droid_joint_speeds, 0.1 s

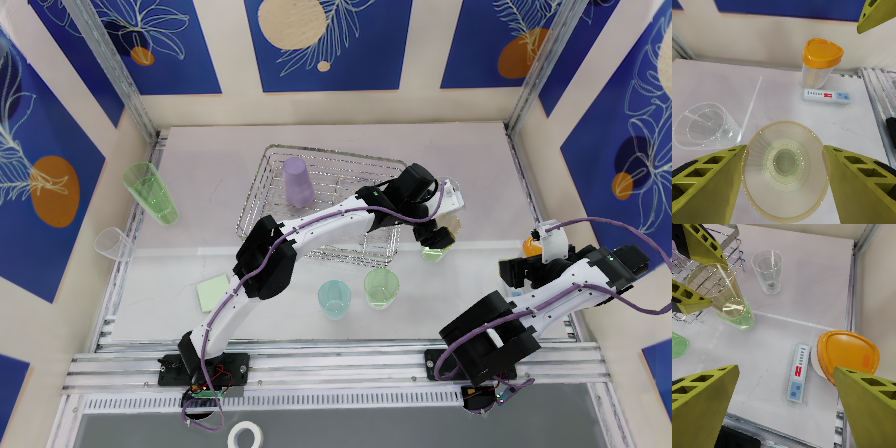R joints -64 60 51 -69 -44 -73, 184 -417 171, 68 18 -71, 24 -97 -1, 93. L joints -58 135 119 -24 21 16, 293 -266 145, 9 -79 -60, -99 -13 2, 72. Camera -191 -7 950, 52 0 -85, -2 -100 -1

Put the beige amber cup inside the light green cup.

[0.00, 0.00, 0.00, 0.00, 0.00, 0.00, 0.00, -0.01, 0.07, -0.36, 0.38, -0.01, -0.01, 0.66]
